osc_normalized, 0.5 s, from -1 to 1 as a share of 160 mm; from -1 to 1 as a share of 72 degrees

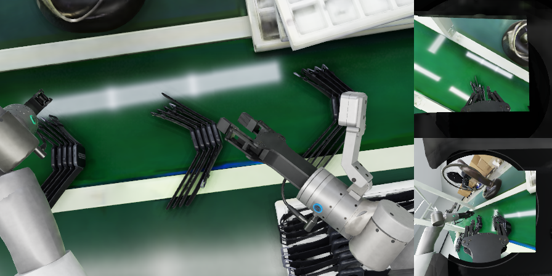R 476 -49 177, 74 65 -18, 27 -53 -80, 56. L 579 299 91, 46 20 -86, 54 -84 9, 17. Camera 301 -28 847, 23 4 -97, -12 -99 -7

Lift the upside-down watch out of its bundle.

[-0.083, 0.176, -0.021, 0.116, 0.039, 0.046, -0.54, -0.003, 0.096, -0.102, -0.029, 0.103, 0.085, 0.55]
